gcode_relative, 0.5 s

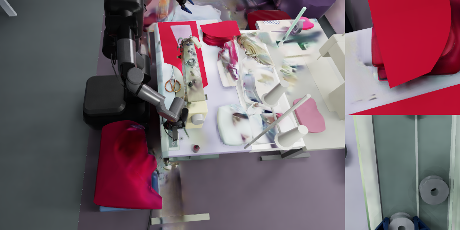R 224 -598 15, 0 0 -100, -100 0 0, 19. L 431 325 201, 76 -20 -62, -25 -97 -1, 101. Camera 163 -1063 1175, 5 44 -90, 100 -8 1

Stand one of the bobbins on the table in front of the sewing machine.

T1 G91 G1 X-5.3 Y42.2 Z34.1 A0.9 B-3.3 C0.2 S0.0
